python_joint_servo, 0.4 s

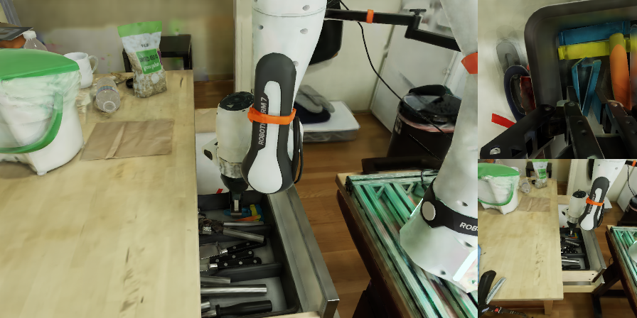R joints -20 36 -10 -143 -6 182 -18, 378 -237 -169, 0 -12 -99, 7 99 -12, 21. Camera 422 370 459, -7 -80 -60, -100 9 0
arm.servo_j([-0.347, 0.633, -0.167, -2.493, -0.103, 3.178, -0.310])
arm.gripper.move(0.021)

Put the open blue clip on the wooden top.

arm.servo_j([-0.319, 0.479, -0.195, -2.558, -0.110, 3.091, -0.313])
arm.gripper.move(0.000)
